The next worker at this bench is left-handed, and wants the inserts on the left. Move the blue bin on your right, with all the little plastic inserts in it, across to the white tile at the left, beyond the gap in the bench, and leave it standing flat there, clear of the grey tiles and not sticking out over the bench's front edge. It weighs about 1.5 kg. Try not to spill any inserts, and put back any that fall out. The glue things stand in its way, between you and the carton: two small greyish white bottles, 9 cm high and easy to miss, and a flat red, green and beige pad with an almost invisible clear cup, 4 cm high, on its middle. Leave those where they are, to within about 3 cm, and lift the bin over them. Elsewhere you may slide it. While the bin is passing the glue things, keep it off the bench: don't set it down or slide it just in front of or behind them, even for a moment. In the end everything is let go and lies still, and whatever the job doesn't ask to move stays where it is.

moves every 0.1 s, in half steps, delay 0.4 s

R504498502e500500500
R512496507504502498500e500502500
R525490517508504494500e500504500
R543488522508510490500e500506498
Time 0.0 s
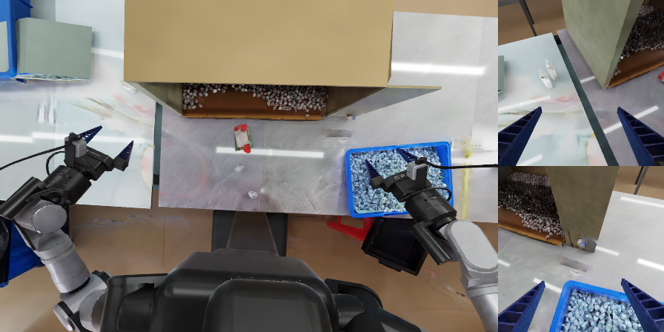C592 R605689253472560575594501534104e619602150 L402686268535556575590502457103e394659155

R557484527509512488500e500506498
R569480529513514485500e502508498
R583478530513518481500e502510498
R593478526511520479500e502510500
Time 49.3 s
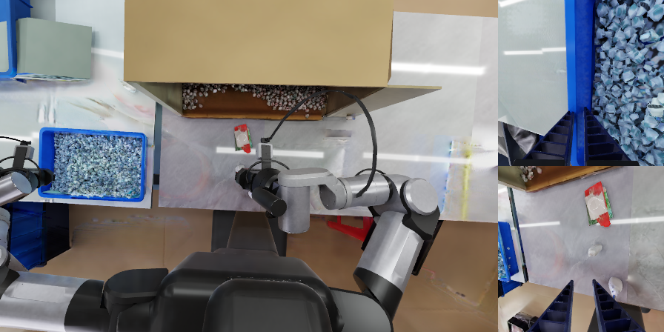C592 R499694238464591520592538493027e588639225 L312724237465591521593536494015e376620189

L482496499
L480494499
L480494497
L480494497
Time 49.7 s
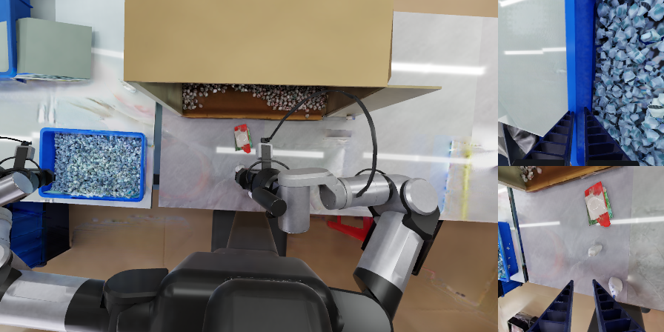C592 R499694238464591520592538493027e588639225 L311725237465591521593537494015e376621190

L480494497
L480494497
L482496497
L484498497
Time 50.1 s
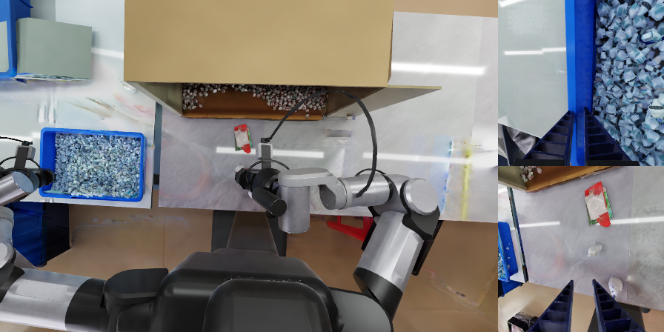C592 R499694238464591520592538493027e588639225 L311726237465591521593537494015e377623190

L486498495
L488498495
L490498494
L490496494
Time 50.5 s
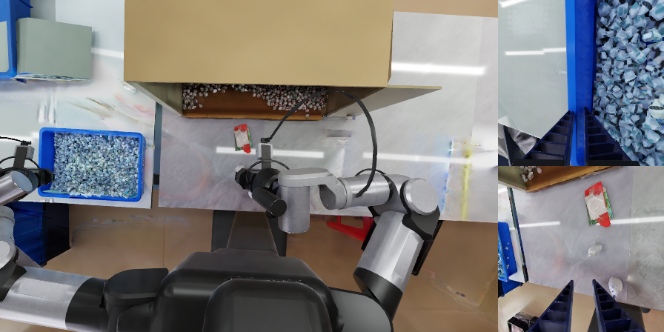C592 R499694238464591520592538493027e588639225 L309726238464591521593538494015e377624190

L490496494
L492498494
L492498494
L492498494
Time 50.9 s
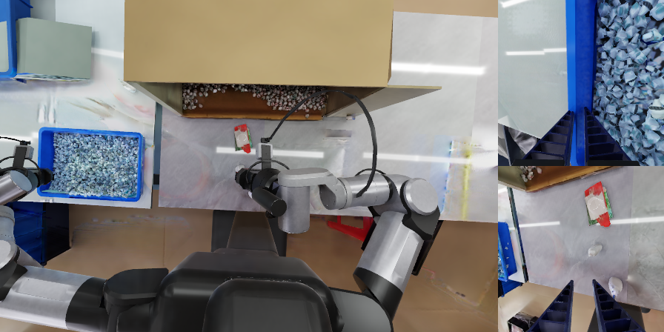C592 R499694238464591520592538493027e588639225 L309726238464591522592538495015e377625190

L492498494
L494498496
L496498496
L498498498
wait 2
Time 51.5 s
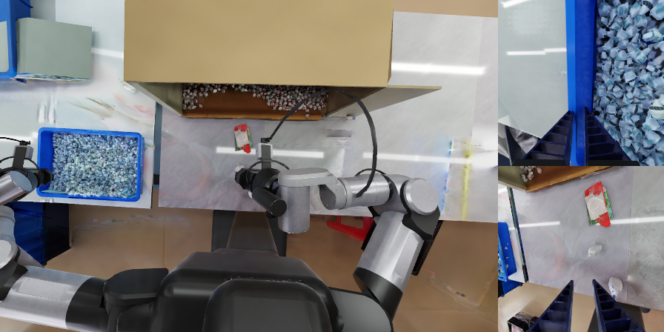C592 R499694238464591520592538493027e588639225 L308726238464591522592538494015e377625190

hold
hold
L500498500500500502514
L500500500500500502514
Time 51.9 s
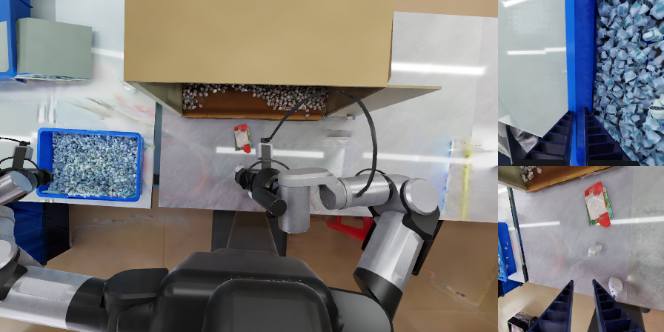C592 R499694238464591520592538493027e588639225 L308726237463591521592539494015e377625190

L502502502502500500510
L508508502
L506506502
L506504502
L510488498
L514470493
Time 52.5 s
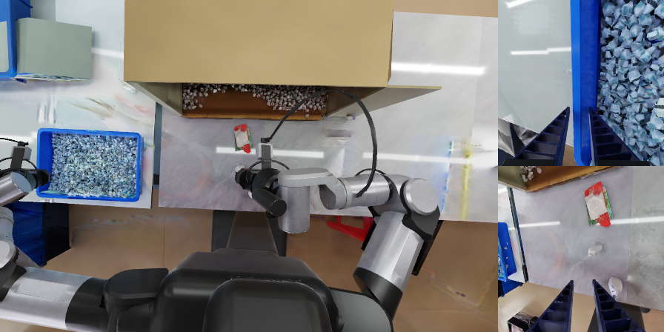C592 R499694238464591520592538493027e588639225 L307725237462590521591540494027e377624190

L514464489
L518468489
L516468489
L514466491
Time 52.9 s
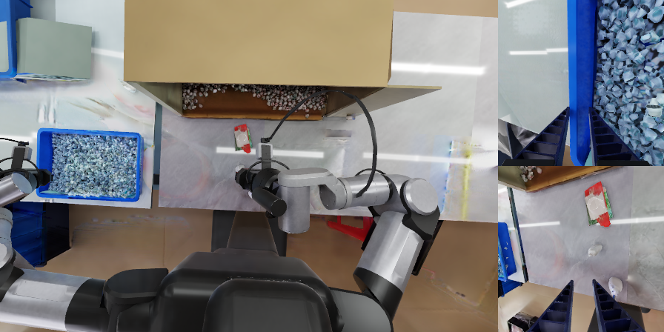C592 R499694238464591520592538493027e588639225 L308724237462590522592540495027e376621189

L512466491
L510464492
L510464494
L508464494
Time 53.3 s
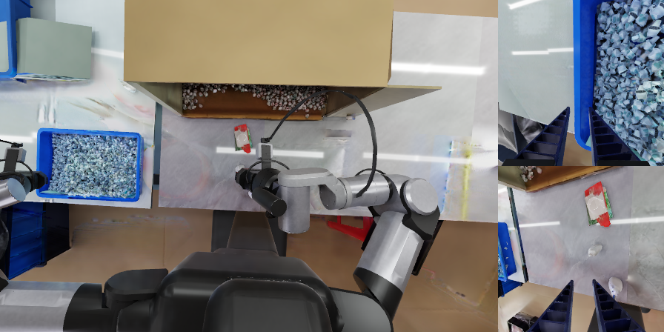C592 R499694238464591520592538493027e588639225 L311716235462590522592540495027e376610188

L506480496
L502496496
L502502496
hold
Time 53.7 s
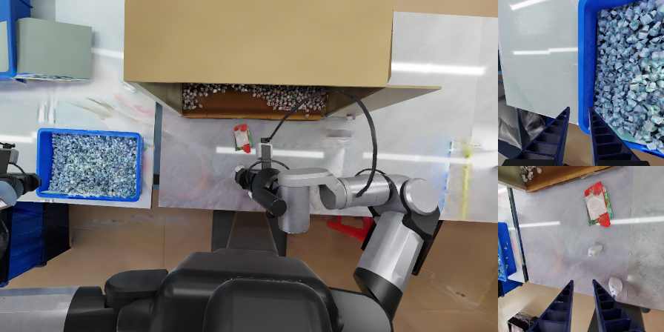C592 R499694238464591520592538493027e588639225 L313708235462590522592540495027e377601188

hold
hold
hold
hold
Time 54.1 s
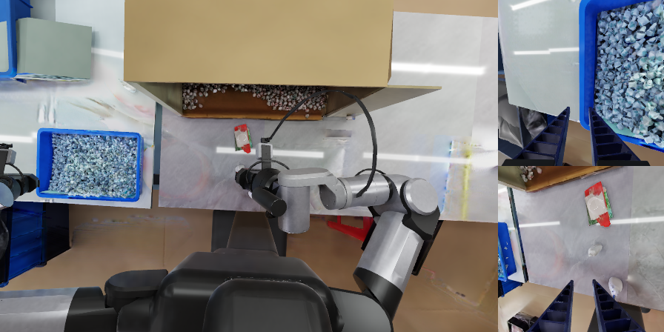C592 R499694238464591520592538493027e588639225 L313706234462590522592540495027e378599188

hold
hold
hold
hold
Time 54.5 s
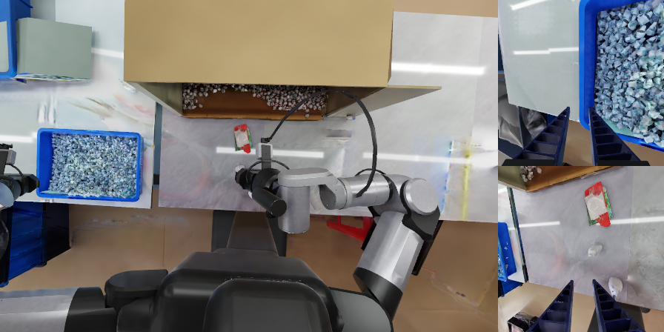C592 R499694238464591520592538493027e588639225 L313706234462590522592540495027e378599188

hold
hold
hold
hold
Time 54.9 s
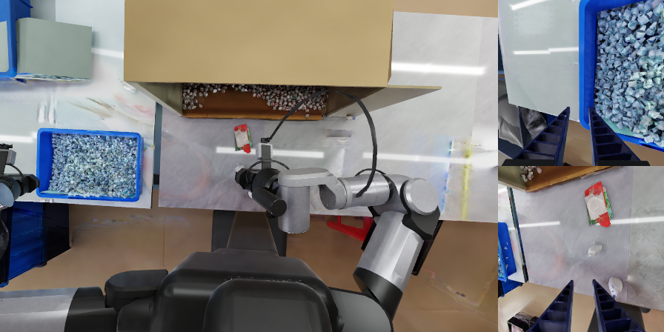C592 R499694238464591520592538493027e588639225 L313706234462590522592540495027e378599188

hold
hold
hold
hold
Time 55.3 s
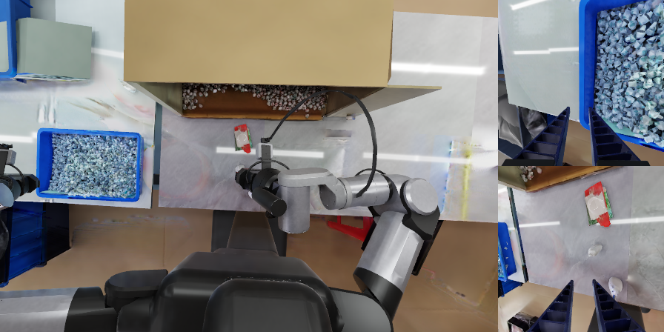C592 R499694238464591520592538493027e588639225 L313706234462590522592540495027e378599188

done
